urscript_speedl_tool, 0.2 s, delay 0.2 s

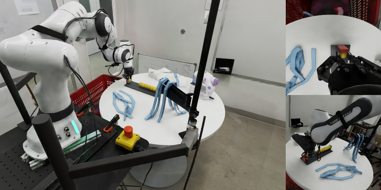R -110 644 1232, 5 99 11, 56 -12 82, 31. Camera 687, 0 54 84, 100 0 0

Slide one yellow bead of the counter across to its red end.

speedl(in_tool([0.001, 0.003, -0.020, 0.01, -0.02, -0.01]), a=5)
rq_move(123)
